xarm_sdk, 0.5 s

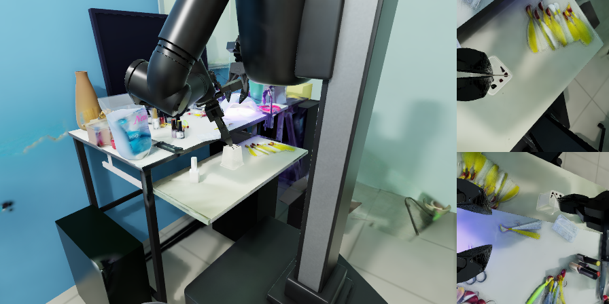R 327 -202 100, -9 42 -90, 98 21 0, 49. L 196 -15 -9, -30 -29 -91, -71 71 0, 1. Camera -371 691 356, 58 -71 -40, -77 -63 0
right.set_servo_cartesian([326.8, -201.9, 99.6, -180.0, -25.3, 102.2])
right.set_gripper_position(453)
left.set_servo_cartesian([196.5, -14.5, -9.3, 179.8, -24.8, -135.0])
left.set_gripper_position(8)

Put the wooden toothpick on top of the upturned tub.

right.set_servo_cartesian([327.1, -202.0, 99.6, -179.9, -25.3, 102.1])
right.set_gripper_position(463)
left.set_servo_cartesian([197.7, -14.0, -8.3, 180.2, -24.8, -135.1])
left.set_gripper_position(113)
